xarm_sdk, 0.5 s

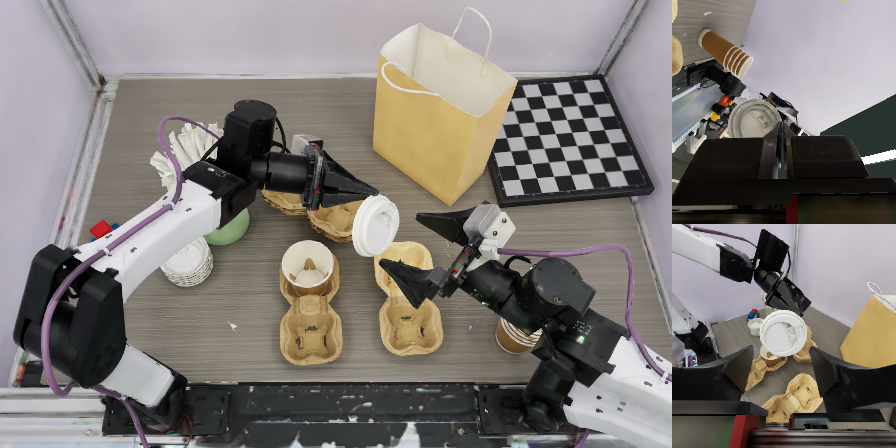R 175 -71 281, 59 80 10, 80 -60 0, 86. L 250 -19 289, 1 -97 -24, 59 -18 79, 3. Camera -176 23 951, 49 0 -87, 0 -100 -1
right.set_servo_cartesian([174.7, -70.6, 281.4, 2.4, -84.0, -128.9])
right.set_gripper_position(841)
left.set_servo_cartesian([250.4, -19.1, 288.9, 106.7, 34.9, 10.5])
left.set_gripper_position(26)

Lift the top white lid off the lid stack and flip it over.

right.set_servo_cartesian([190.4, -51.4, 285.0, 3.3, -81.6, -130.2])
right.set_gripper_position(850)
left.set_servo_cartesian([250.4, -19.1, 288.9, 106.7, 34.8, 10.4])
left.set_gripper_position(13)
